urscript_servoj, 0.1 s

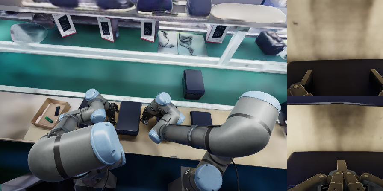R joints -36 -98 -133 -20 102 146, 339 44 69, 0 38 -93, -100 0 1, 0. L joints -66 -81 -144 -54 70 -66, 337 211 53, 1 -37 -93, 100 2 0, 88. Camera -117 6 1022, 57 4 -82, 9 -100 2
servoj([-0.6255, -1.7165, -2.3300, -0.3505, 1.7880, 2.5455]) # right
rq_move(255) # right
servoj([-1.1443, -1.4088, -2.5164, -0.9497, 1.2252, -1.1459]) # left
rq_move(0) # left

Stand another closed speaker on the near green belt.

servoj([-0.6175, -1.7219, -2.3219, -0.3520, 1.7860, 2.5530]) # right
servoj([-1.1553, -1.4070, -2.5172, -0.9451, 1.2214, -1.1574]) # left
